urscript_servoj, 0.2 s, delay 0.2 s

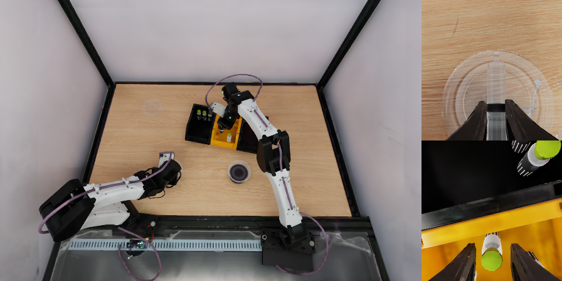R joints 29 145 135 -66 -13 -41, 463 -10 64, 10 32 -94, 95 -32 -1, 30. L joints -42 67 18 -10 -25 -35, 226 194 34, 64 0 -77, -1 -100 0, 15. Camera -133 -22 968, 49 5 -87, 11 -99 0
servoj([0.5017, 2.5394, 2.3611, -1.1481, -0.2356, -0.7199]) # right
rq_move(175) # right
servoj([-0.7285, 1.1703, 0.3163, -0.1755, -0.4390, -0.6159]) # left
rq_move(215) # left

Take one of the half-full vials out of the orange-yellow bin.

servoj([0.5018, 2.5240, 2.3487, -1.1444, -0.2364, -0.7290]) # right
rq_move(176) # right
servoj([-0.7250, 1.1723, 0.3174, -0.1750, -0.4307, -0.6162]) # left
rq_move(255) # left
